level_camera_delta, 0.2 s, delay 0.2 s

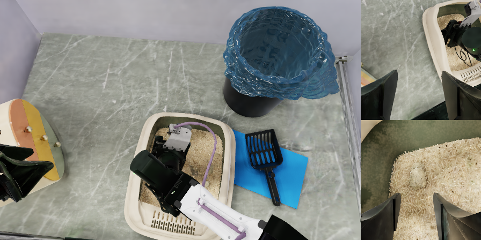R -41 732 175, 1 58 81, 97 20 -15, 47. L -279 462 92, 52 50 69, 85 -27 -45, 59. Camera 770, 0 94 34, 100 0 0

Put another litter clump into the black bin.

R500503523503502502501 L500500500500500500501
